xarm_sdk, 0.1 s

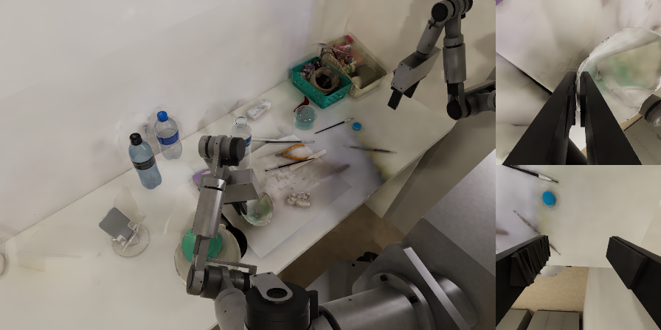R 345 -440 144, -1 2 -100, 3 -100 -2, 72. L 394 169 42, -16 -20 -97, -63 -74 25, 4. Camera -4 467 952, 45 -36 -81, -63 -78 0
right.set_servo_cartesian([344.7, -439.8, 144.4, -178.9, 0.4, 1.5])
right.set_gripper_position(850)
left.set_servo_cartesian([394.0, 169.3, 41.9, 165.4, -0.4, -40.4])
left.set_gripper_position(50)

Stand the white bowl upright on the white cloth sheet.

right.set_servo_cartesian([344.6, -439.8, 144.3, -178.9, 0.4, 1.5])
right.set_gripper_position(838)
left.set_servo_cartesian([392.9, 169.9, 39.1, 165.4, -0.3, -40.4])
left.set_gripper_position(415)
